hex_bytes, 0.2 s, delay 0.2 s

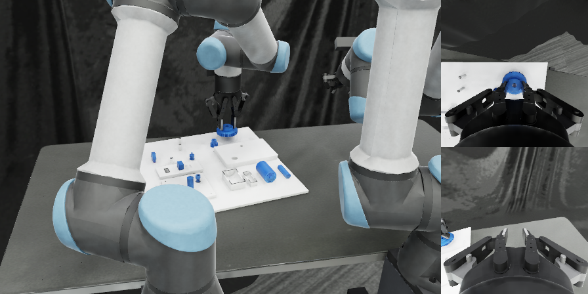R 331 471 1220, 2 64 77, 100 -1 -2, 34. L 21 603 1276, 0 100 0, 94 0 35, 31. Camera 661, 0 47 88, 100 0 0

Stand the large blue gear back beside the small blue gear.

8008008008008008009A07FB7FF834800800800FFF
